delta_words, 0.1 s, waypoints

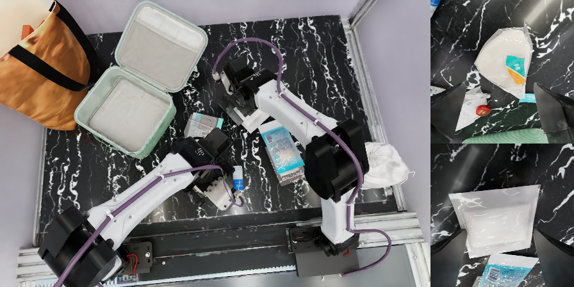R 109 746 289, -1 96 26, 73 -17 66, 86. L -44 713 68, 17 97 -20, -70 -2 -71, 87. Camera 768, 0 97 23, 100 0 0

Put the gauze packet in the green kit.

R left 4 down 5 away 3 ccw 2 open 1 L right 0 tipaway 0 open 1
